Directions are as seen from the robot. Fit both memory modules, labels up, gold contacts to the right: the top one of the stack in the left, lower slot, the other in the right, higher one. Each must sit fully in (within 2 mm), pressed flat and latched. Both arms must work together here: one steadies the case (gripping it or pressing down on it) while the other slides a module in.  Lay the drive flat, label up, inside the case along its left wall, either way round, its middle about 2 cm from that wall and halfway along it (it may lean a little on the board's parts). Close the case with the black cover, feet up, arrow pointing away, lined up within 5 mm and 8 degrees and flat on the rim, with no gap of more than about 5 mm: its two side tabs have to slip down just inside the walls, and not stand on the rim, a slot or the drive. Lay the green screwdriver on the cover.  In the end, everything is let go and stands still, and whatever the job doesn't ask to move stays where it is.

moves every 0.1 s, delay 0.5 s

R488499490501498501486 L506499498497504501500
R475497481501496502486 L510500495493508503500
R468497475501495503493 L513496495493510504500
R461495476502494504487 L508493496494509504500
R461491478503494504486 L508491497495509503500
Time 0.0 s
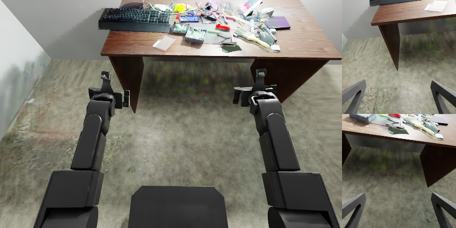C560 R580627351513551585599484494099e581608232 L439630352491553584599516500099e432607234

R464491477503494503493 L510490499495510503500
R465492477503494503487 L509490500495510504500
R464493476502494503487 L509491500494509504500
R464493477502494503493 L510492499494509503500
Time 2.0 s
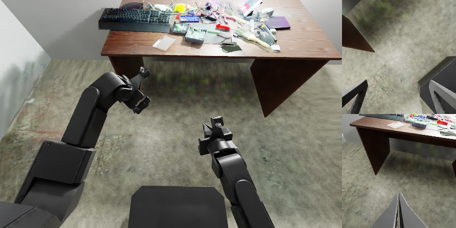C560 R528624307480543588597497524001e568606194 L468626339520590539570515430094e422599253

R499495502 L503500500496504501500e490487515
R498495502 L504501501496503501494e487484516
R498495502 L497501500496505504494
R499495502 L498500501497504504500
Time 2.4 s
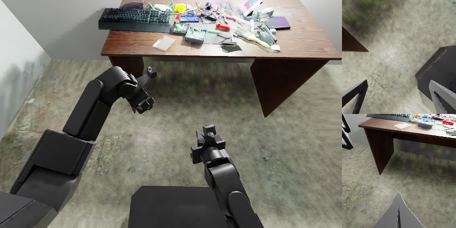C560 R521624302477542588597499526000e566605190 L473625337521594528561510421094e420595259

R500496501e508501506 L501501499496503503500
Re508501505 L504501499496504501500e488481518
L505499501496504501500e486477521
L491499503499503505500
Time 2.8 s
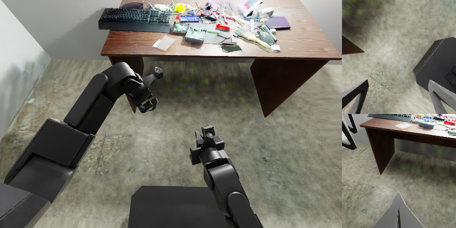C560 R521624301476542588596499527000e568605190 L477625336521596520553506415088e418591265

L491501503
L494504500
L494503501
L494503501
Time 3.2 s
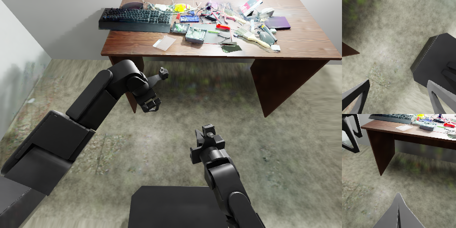C560 R521623302476541588596499527000e570605191 L481625334521597513547502412088e417588269

L494502501
L496501500
hold
hold
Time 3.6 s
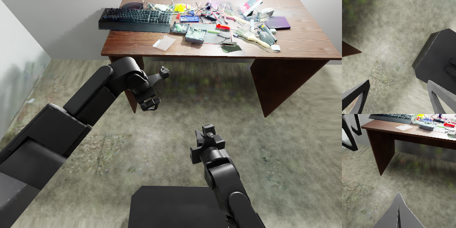C560 R521623302476541588596499527000e570605191 L480624335519597513546503411088e415585272

B505499501
B510498501
B515497501
B518495500
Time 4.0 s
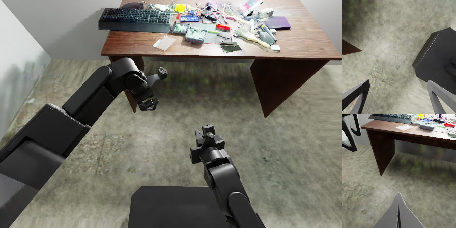C560 R521623302476541588596499527000e570605191 L478625335518597513546503411088e415584272

B519495500
B519495500
B520495500
B520495500
B520495500
